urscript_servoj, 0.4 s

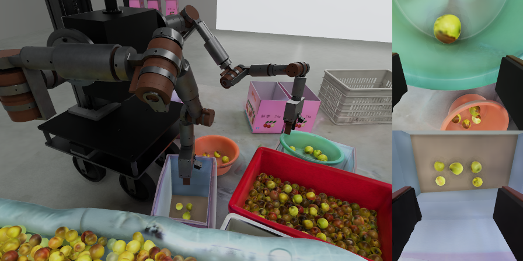R joints 2 91 123 86 -79 32 72, 427 -134 282, 0 0 -100, 35 -94 0, 57. L joints -133 -87 102 -65 -22 100 -13, 742 319 315, 5 -18 -98, -20 -97 17, 61. Torso joints 11. Base. Camera 742 -724 952, -35 75 -56, 90 43 0
servoj([0.0362, 1.5920, 2.1535, 1.4931, -1.3875, 0.5628, 1.2548]) # right
rq_move(54) # right
servoj([-2.3279, -1.5113, 1.7770, -1.1389, -0.3772, 1.7440, -0.2313]) # left
rq_move(39) # left
set_torso([0.011])
set_base([0.000, 0.000, 0.0000])

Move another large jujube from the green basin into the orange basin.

servoj([0.0528, 1.5840, 2.1633, 1.5059, -1.3805, 0.5733, 1.2484]) # right
rq_move(56) # right
servoj([-2.3795, -1.5099, 1.7831, -1.0140, -0.3861, 1.6813, -0.2121]) # left
rq_move(47) # left
set_base([0.000, 0.000, -0.0003])
